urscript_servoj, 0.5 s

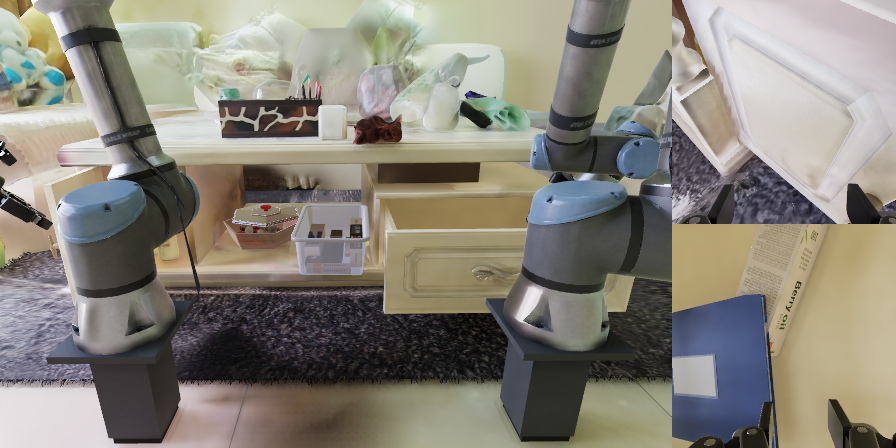R joints -111 -101 -140 -31 121 -16, 337 -475 123, 16 50 -85, -7 -86 -51, 41. L joints -7 -104 -116 -79 58 136, 320 689 197, 47 -48 -74, -72 -70 0, 76. Camera -570 -3 493, 94 1 -33, 0 -100 -1
servoj([-1.9438, -1.7610, -2.4502, -0.5405, 2.1197, -0.2796]) # right
rq_move(136) # right
servoj([-0.1261, -1.8109, -2.0286, -1.3812, 1.0206, 2.3812]) # left
rq_move(33) # left

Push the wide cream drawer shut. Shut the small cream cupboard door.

servoj([-2.4207, -1.3812, -2.5516, -0.6731, 2.4388, -0.5352]) # right
rq_move(138) # right
rq_move(34) # left
